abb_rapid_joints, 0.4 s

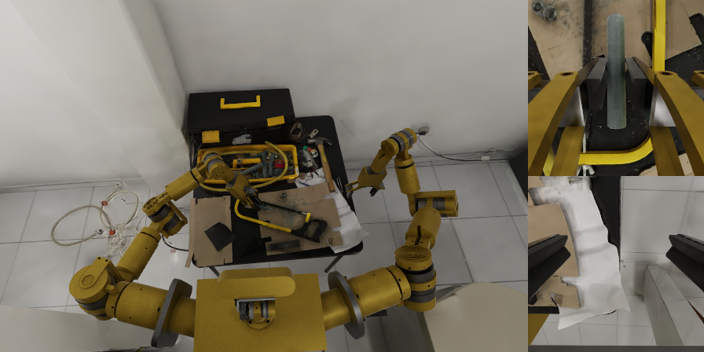R joints -48 41 86 -98 58 136 27, 420 -458 111, -4 2 -100, 3 -100 -2, 91. L joints 17 93 -28 -49 -79 83 47, 422 -5 57, -18 -43 -88, -94 33 3, 18. Camera -102 -21 1358, 46 -1 -89, -6 -100 -1
T_ROB_R: MoveAbsJ [-47.9,41.2,85.8,-98.5,58.1,135.6,27.1], vmax, fine, tool0;
T_ROB_R: g_MoveTo 91.0;
T_ROB_L: MoveAbsJ [16.8,93.1,-28.5,-49.2,-78.7,83.0,47.1], vmax, fine, tool0;
T_ROB_L: g_MoveTo 18.2;

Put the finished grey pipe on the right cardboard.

T_ROB_L: MoveAbsJ [15.9,108.9,-23.6,-39.7,-74.7,74.5,37.4], vmax, fine, tool0;
T_ROB_L: g_MoveTo 5.2;
